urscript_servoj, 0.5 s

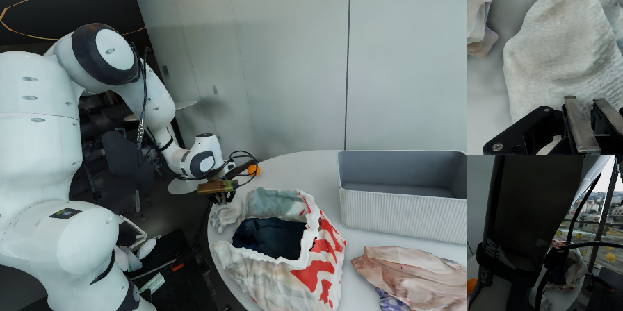R joints 46 24 -9 -138 12 162 -31, 395 286 22, 0 0 -100, -84 54 0, 13. Camera 205 -387 557, 36 84 -40, 86 -46 -20
servoj([0.8045, 0.4121, -0.1513, -2.4140, 0.2054, 2.8268, -0.5389])
rq_move(217)

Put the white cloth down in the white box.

servoj([0.8485, 0.0458, -0.2462, -2.4020, 0.0100, 2.4569, -0.4205])
rq_move(255)
